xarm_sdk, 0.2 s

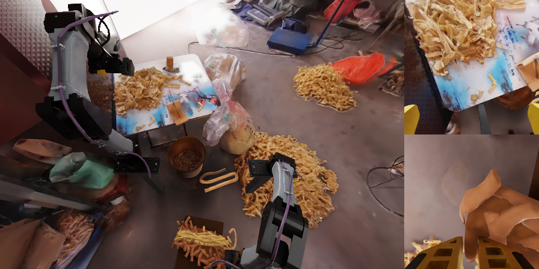R -361 -139 267, -5 6 -100, 13 99 5, 9. L 273 355 779, 44 1 -90, -2 -100 -2, 93. Camera -262 3 1192, 52 2 -85, 3 -100 0
right.set_servo_cartesian([-361.1, -138.5, 267.3, 177.0, -3.4, 172.7])
right.set_gripper_position(82)
left.set_servo_cartesian([272.8, 354.7, 779.0, -178.8, -26.2, -1.5])
left.set_gripper_position(850)

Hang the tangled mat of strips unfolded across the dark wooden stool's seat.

right.set_servo_cartesian([-338.5, -152.1, 249.9, 179.6, 0.3, 172.1])
right.set_gripper_position(0)
left.set_servo_cartesian([272.8, 354.6, 779.0, -178.9, -26.2, -1.4])
